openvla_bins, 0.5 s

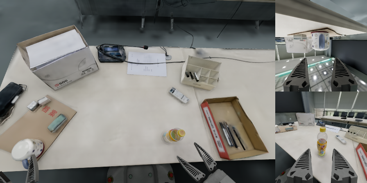R 234 282 560, -47 -47 75, 85 -47 23, 97. L -524 321 522, -49 -83 27, -87 44 -24, 118. Camera 760, 5 -42 -91

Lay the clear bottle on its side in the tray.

133 124 135 127 127 135 206 128 127 123 128 128 128 255
